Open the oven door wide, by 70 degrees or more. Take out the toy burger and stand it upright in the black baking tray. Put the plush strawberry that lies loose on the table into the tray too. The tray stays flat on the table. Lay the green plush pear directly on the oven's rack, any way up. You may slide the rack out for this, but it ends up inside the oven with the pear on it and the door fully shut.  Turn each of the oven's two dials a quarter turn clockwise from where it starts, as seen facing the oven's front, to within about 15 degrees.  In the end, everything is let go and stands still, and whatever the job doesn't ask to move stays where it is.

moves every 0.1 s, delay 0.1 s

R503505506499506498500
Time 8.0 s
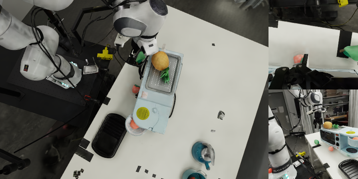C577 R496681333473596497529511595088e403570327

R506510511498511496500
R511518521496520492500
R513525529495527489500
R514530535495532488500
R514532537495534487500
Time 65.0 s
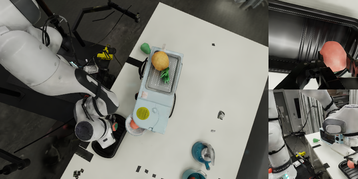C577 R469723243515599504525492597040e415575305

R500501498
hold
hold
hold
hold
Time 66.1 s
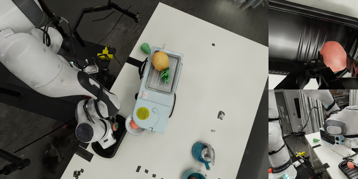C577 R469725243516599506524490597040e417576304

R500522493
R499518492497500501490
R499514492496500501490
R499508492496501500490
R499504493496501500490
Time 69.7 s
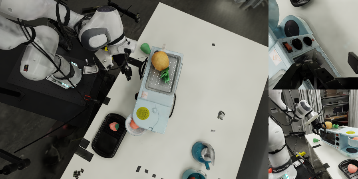C577 R490689310519587454448549570060e375572332

R515473548482468494500
R516474547482468494500
R514477540484472495500
R512480533486476496500
R506485518491485498500e489503498
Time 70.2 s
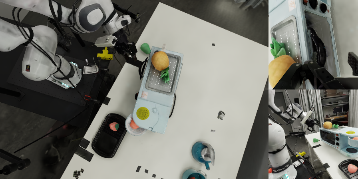C577 R497681329545574449430564532060e370574334

R503489506495492499500e492502496
R501492499497497500500
R500493495
R500493495
R500494495
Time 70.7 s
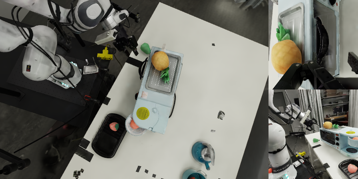C577 R498679333551570450429567521060e368575334

R499494495
R499495496
R499496497
R498498497
R498500498
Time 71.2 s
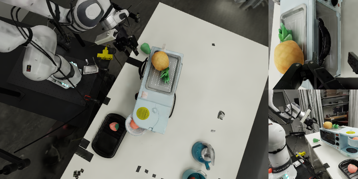C577 R498678333551570450429567521060e367575334

R498501499
R499501499
hold
hold
hold
R504508495501500500472
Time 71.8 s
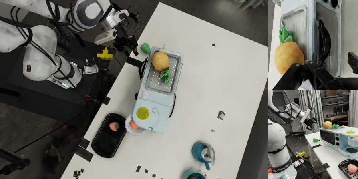C577 R498677332551570449429567520060e367575334

R508514490501500500472
R515524483501500500475
R521533480502500500485
R524538481503501500495
R524539486504501500500
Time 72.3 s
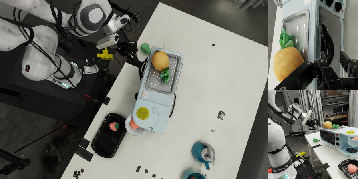C577 R500681326551567447429568517032e372574335

R524533493505501500500
R523528498506500500500
R520521501506500500500
R517517503505500499500
R514512506505500499500
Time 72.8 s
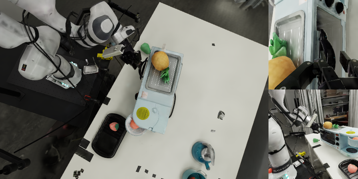C577 R505689320550568447428567518032e385571336

R511509508505500499500
R509507508505500499500
R508506508504500499500
R507506507504500499500
R507506507504500499500
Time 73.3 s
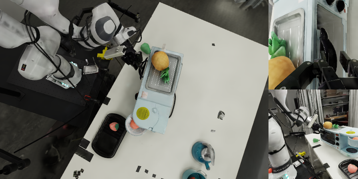C577 R506691320550568447428567518032e388571335

R507506505504500499468
R505505503503500499468
R503503502502500500471
R500501502501500500477
R500501502501500500477
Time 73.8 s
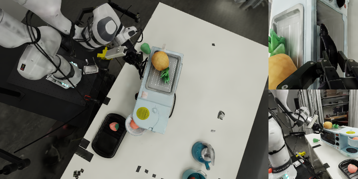C577 R508692321551569449429567520023e390571335

R500501502501500500477
R500501502
R500501502
R500501502
R500501502
R500501502
R500501502
R500501502
R500501502
R500501502
R495503503501500499490
R490504504
R482508507500501497490
R474511509499501496490
R466515511498503495490
R461519513497504496490
R457522513496505497490
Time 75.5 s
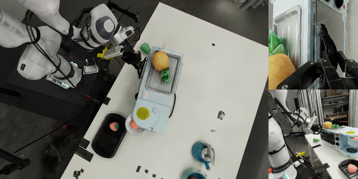C577 R505693322554566447432571519024e388571337

R456525513496505497490
R457527513496505498514
R459529512496505499500
R462530511496505500500
R466528507494506500493
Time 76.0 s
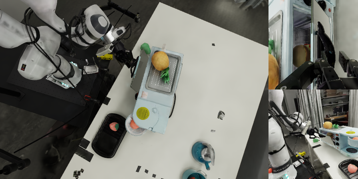C577 R494700326554561442436575518033e387572339

R470526503494506500485
R473526502494506500487
R475530501496505501500
R477531500496504500500
R482530500496503499500
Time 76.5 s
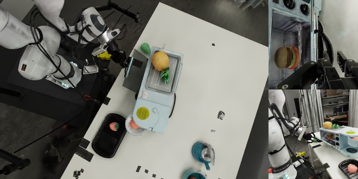C577 R485710329552558437438576519022e398572338

R486529500496502499500
R491521499497502499500
R492519500497502499500
R493515500496501499500
R494510499496501499500
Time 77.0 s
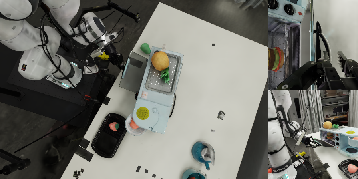C577 R480720331551558436439576520022e414573334

R493504502495500499500
R493498503495500498500
R493493504495499498500
R493492501495499498500
R491487499494500498500
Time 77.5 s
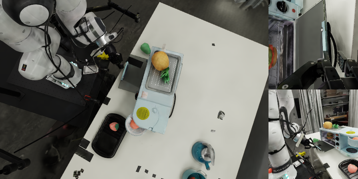C577 R479723334551559437438576521022e422576332

R490483499494501498500
R491483497494501498500
R494483495494500498500
R496484491493500498500
R496485490493500499500
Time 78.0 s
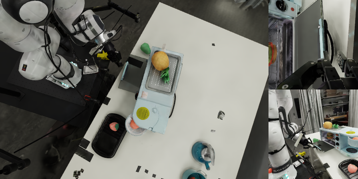C577 R477722337551559437439576522022e421575333

R496487489493500499500
R496487490493500499500
R497488491494499499500
R497491492495499500500
R498494493497499500500
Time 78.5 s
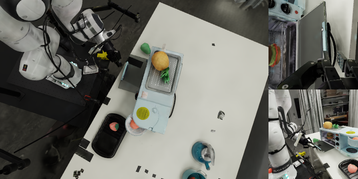C577 R477720336551556435440577519022e418575334

R499497495
R500500497
R500503499
R500504501
R500504502
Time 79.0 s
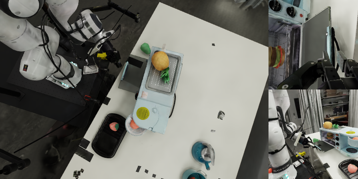C577 R477718334552553433440578516022e415574335

R500504503
R499504503
R499504503
R500504503
R500503502
R500503502
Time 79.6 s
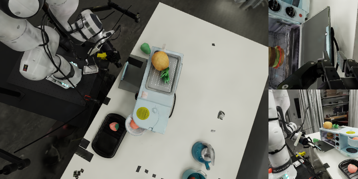C577 R476718334551554433440578517022e415574335

R501502501
R501501501
R502501501
R502500501
R502500501
hold
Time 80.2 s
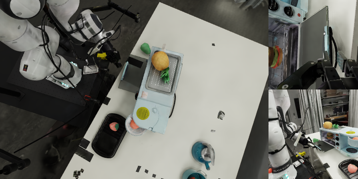C577 R476719334551555434439578517022e416574335

hold
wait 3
R506491501
R511483502
R525475505500499497500
R537468506501498496500
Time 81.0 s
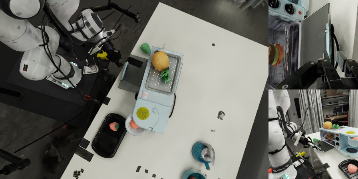C577 R478718335552555434439578517022e416574335

R551471508501496493500
R560476509502494491500
R566484510502493491500
R567491510503493491500
R563499507503495492500
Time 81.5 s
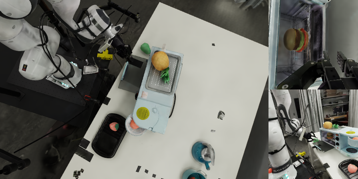C577 R498708339562550440446583513022e414573334

R560504503503497493500
R550510494503499495500
R543514488503500496500
R533516485502501498500
R526515485
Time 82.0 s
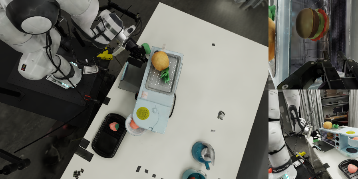C577 R519709338569547445450586512022e427578328

R520513489
R516510492
R512506495
R509504497
R506501499500501497500
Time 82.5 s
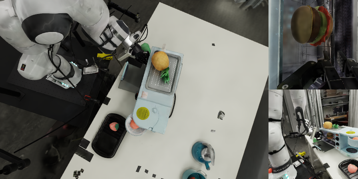C577 R525714333568548445450585513022e435581323

R503499501500501497500
R502498502500501497500
R501497502501501497500
R501497502501501497500
R501497502501501497500
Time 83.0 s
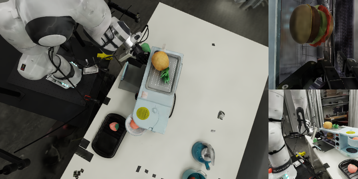C577 R526715332568548445450586513022e437582323

R500497502500501498478
R500498502500501499478
R499499503500500499481
R500499503500500500487
R500499503500500500488
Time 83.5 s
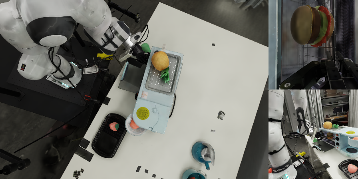C577 R526714332568547444452587514013e437582323

R500499503500500500488
R500499503
R500499503
R500499503
R500499503
R500499502
R500499502
R500499502
R500499502
R500499502
R500499502
R500499502
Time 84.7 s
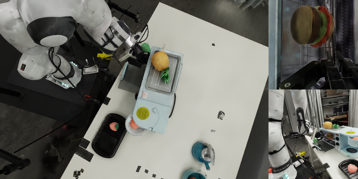C577 R526714332568547444452587514013e437583323

R500499502
R501499502
R501499502
R501499502
R501499502
R501499502
R496499503
R491499505
R482499507
R475499509
R468499511
R464499512
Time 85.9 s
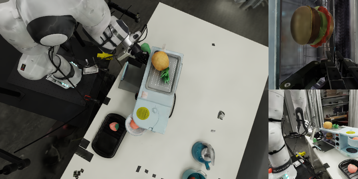C577 R523714333567547443452587514013e436582323

R471498510
R472498509
R475498508
R476498508
R481498506
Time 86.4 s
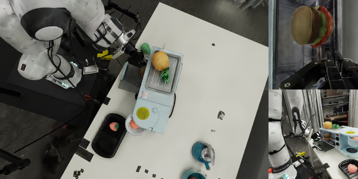C577 R515714335567547443452586515013e433580326

R483498506
R484498505
R484498505
R484498505
R484498505
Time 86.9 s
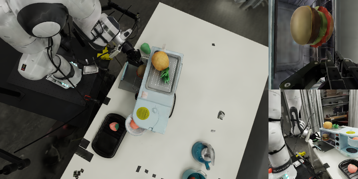C577 R511714337567547443452586515013e431579327

R485498505
R488498504
R490498504
R493498503
R494498503
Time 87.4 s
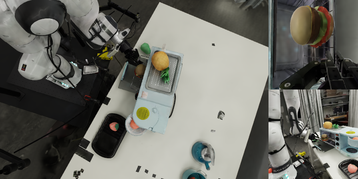C577 R508714337567547443452586515013e429578328

R494498502
R494498502
R495498502
R497498502
R500498501
R502498500
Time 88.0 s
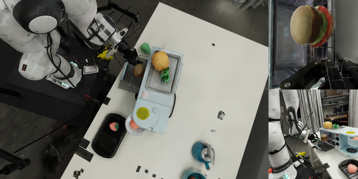C577 R506714338568547444452587514012e428578329

R503498500
R504498500
R504498500
R504498500
R504498500
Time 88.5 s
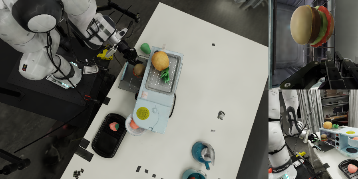C577 R506714338568547444452587514012e428578329

R504498500
R504498500
R503498500500500500514
R503498500500500500514
R503497500500500500514
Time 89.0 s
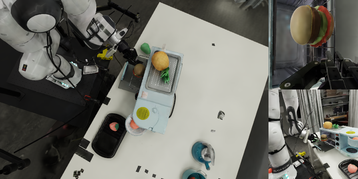C577 R506714339569547445452587514016e427578330

R499500496499500500506
R490499496
R484496500499502501500
R478489502503505501500
R473484504507509500500
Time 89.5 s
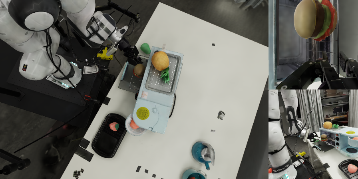C577 R507712341569548446453587515026e424577331

R473480497515515499540
R474478490520520498540
R477478483525525497540
R478479478527528497540
R481482473528529497540
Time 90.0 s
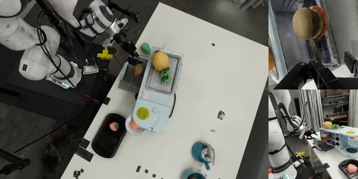C577 R502705345560560446458580543052e407572335

R482484472529529498531
R486488470529529498522
R488491469529529499513
R490495469529528499500
R491499470530528500500
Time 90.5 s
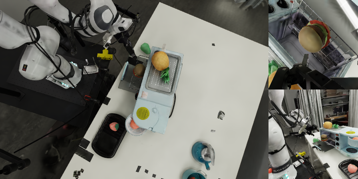C577 R501695339546576455484558580088e388571337

R491502471530528501500
R491504472530528502500
R491505473530527502500
R491507475530527503500
R489510478526524503500
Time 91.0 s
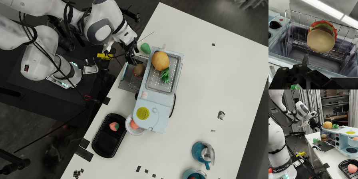C577 R504688331539588474515522596088e382571332

R488513481523520504500
R485517487515513505500
R484521492509508506500
R482523496504505506500
R482524497503503506500
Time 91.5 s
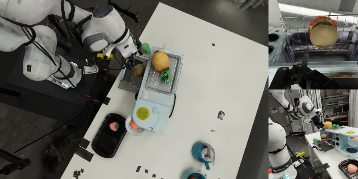C577 R506685326537592487532500595088e380571326

R482524497502503506500
R482524496502503506500
R485520496501503506500
R491514496501502504500
R497508498501501503500
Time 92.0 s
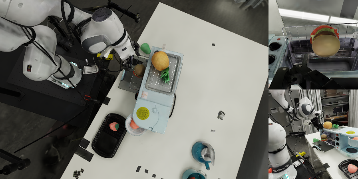C577 R502689326534593488534500594088e380571326

R501504498
R502502500
R503500501
R503498501
R504497501
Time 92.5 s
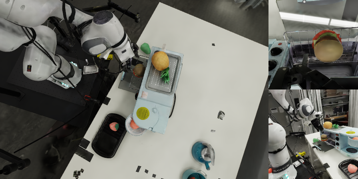C577 R501691326532594488535500594088e381571325

R503498500
R501499499
R500500499
hold
hold
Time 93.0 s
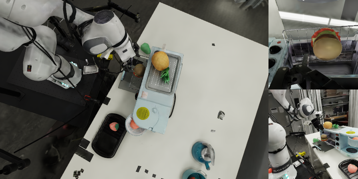C577 R502691326532594488535500594088e382571325

hold
hold
R502508499
R505516497
R509527496
R514534494
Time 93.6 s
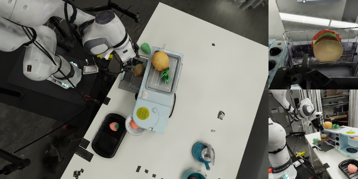C577 R501693326531594489535500594088e384571325

R517535492
R517534494
R515526498500502498500
R513519501500502497500
R510510502501502497500
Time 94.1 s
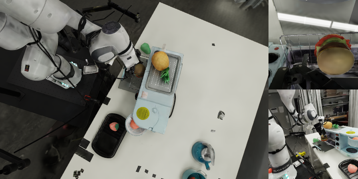C577 R504704323529595488534502594088e397570325

R507504503501502497500
R505501503501502497500
R504500503501501496500
R503500502501501496460
R503500502501501496460
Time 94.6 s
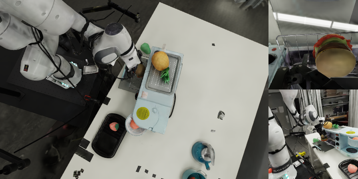C577 R506705323530595487535502594087e401570325

R501501502501501497460
R499501502501501499460
R497502501500501500460
R496502502500500500460
R496502501500500500460
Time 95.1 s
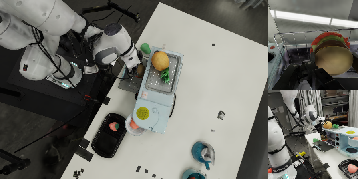C577 R508705323532594488536500593066e401570325

R496502501
R496502501
R496502501
R496502501
R496502501
R496502501
R494498501
R492494501
R483489501
R474484501
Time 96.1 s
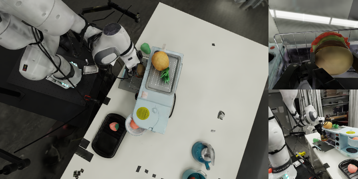C577 R507705323533594488536500593066e400570326

R468481499
R463480497
R472481496
R484482496
R493484496
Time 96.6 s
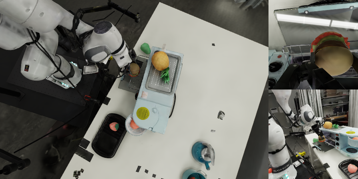C577 R497703324532594488537499593066e390570327

R499486496
R501488496
R502488497
R503489498
R503491499
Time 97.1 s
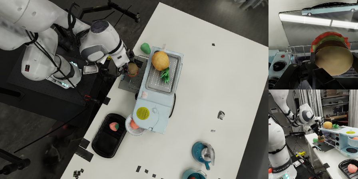C577 R495701324532594488537500593066e385570327

R503494499
R503498500
R502500500
R502502500
R501502500
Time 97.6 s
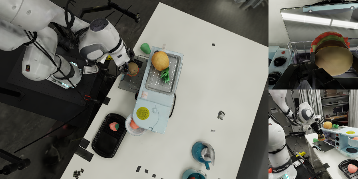C577 R496699323532594487535500593066e383571327

R501503500
R501503500
R501503500
R501502500
R502502500
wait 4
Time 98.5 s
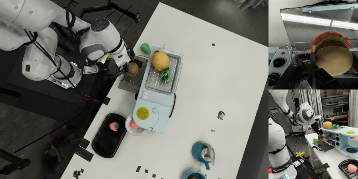C577 R496700323532594488535500594066e384570326

hold
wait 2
R493501486500505500490
R486503472500510500490
R475505449500518500490
R464508434500523499490
